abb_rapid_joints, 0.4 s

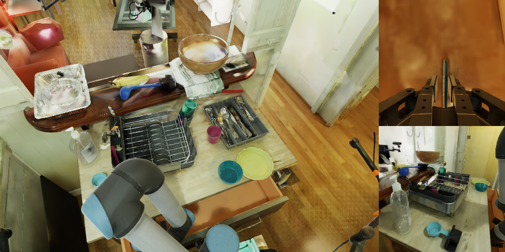R joints -144 -42 154 -206 -109 137, 203 214 -169, 26 -22 -94, -94 16 -30, 18. Camera -104 169 1069, 55 -22 -80, -36 -93 0
MoveAbsJ [-143.6,-42.4,153.9,-206.5,-109.4,136.9], vmax, fine, tool0;
g_MoveTo 17.5;

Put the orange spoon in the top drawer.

MoveAbsJ [-141.1,-51.0,154.5,-197.5,-109.5,166.2], vmax, fine, tool0;
g_MoveTo 23.7;
